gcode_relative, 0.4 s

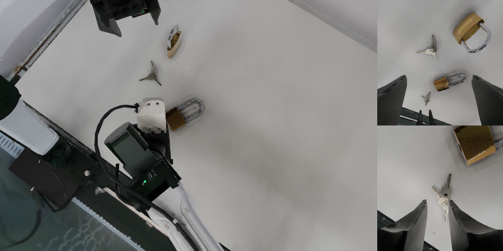R 158 107 74, 42 35 -84, 63 -78 -1, 25. L 359 295 175, 23 5 -97, 75 -65 14, 82. Camera 142 3 749, 15 10 -98, 57 -82 1

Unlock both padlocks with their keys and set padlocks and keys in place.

T1 G91 G1 X-16.9 Y-14.8 Z-4.0 A-1.3 B1.5 C-1.6 S25.6
T2 G91 G1 X-8.4 Y2.0 Z7.1 A6.1 B-2.8 C-8.1 S81.7
